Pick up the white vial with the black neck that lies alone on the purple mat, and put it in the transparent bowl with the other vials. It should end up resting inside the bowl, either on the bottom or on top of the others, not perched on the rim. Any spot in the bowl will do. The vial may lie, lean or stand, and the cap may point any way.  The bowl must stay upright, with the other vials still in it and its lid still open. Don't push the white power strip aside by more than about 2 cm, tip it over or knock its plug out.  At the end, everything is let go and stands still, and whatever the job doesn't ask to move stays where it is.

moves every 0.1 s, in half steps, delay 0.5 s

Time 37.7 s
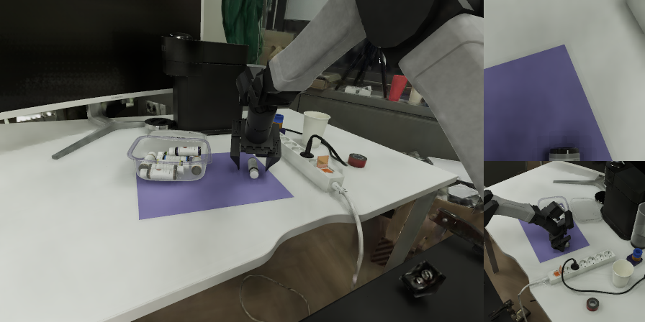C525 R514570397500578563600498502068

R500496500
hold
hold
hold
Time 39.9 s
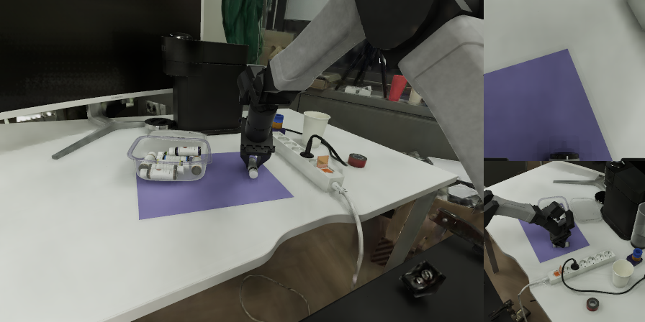C525 R514569398499578563600499503020

R440340493510480503500
R442356497514482505500
R425362490514478505500
R419378481510476503490
R402392473508472502490
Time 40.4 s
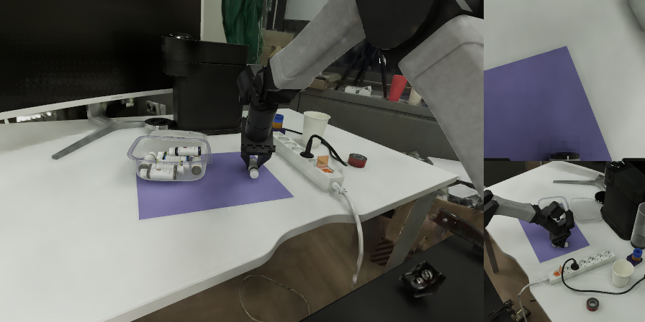C525 R514568397500579561600498503019

R386396466508468502504
R388418466508470502500
R396444468506474500500
R412478471502478498500
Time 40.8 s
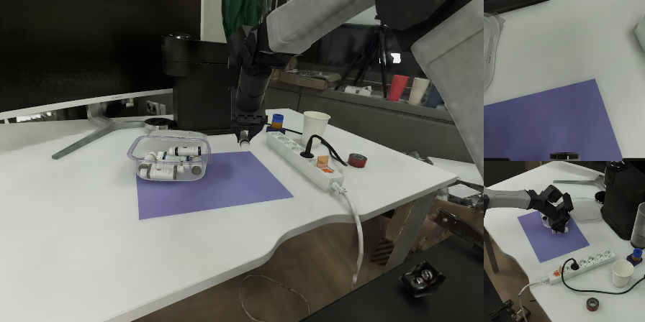C525 R505550398493575566599499512019

R449510479496486494500
R449540483494486492500
R441556481493484490500
R421556482498482492500
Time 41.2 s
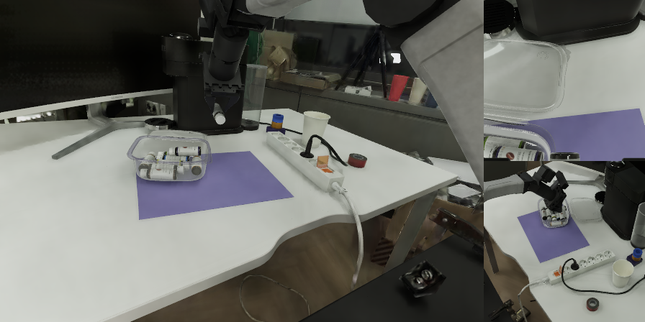C525 R484531394478568570596501528019

R435544482498486494500
R437550482500484496490
R443560489502484498504
R440574499504484500500
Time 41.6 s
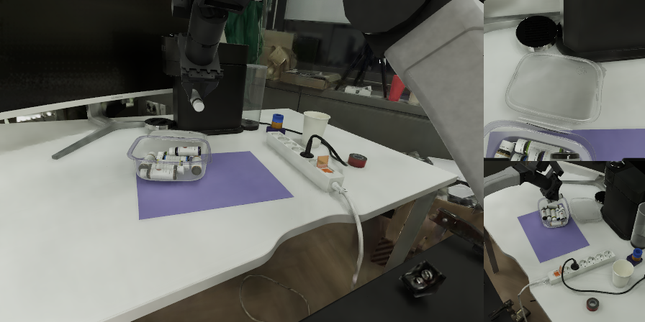C525 R475529392474567569594500535019

R444596509504488500500
R452606509502492500500
R460602506502494500500
R468582504502496502490
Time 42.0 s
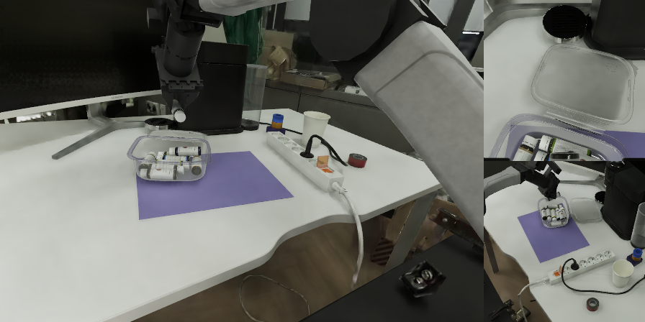C525 R466534389470568567591499542019

R476568507
R480558507504498504504
R482556507
R486556505
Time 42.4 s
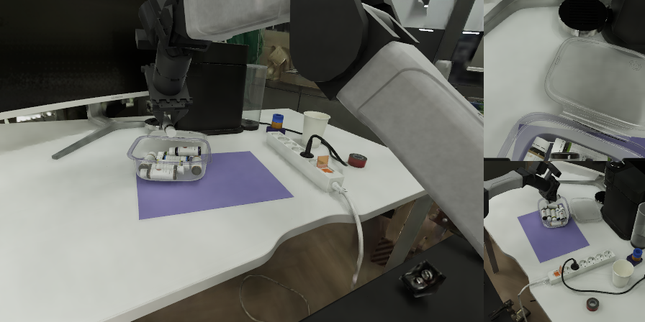C525 R460546389467568566589498546019

R488552503
R490552501
R492552500
R492556498498498498490
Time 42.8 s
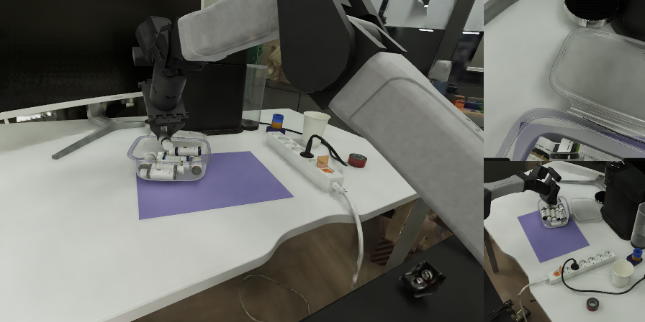C525 R459552390466567566588498547019

R494556498498498498504
R494556498
R494550498
R494544498
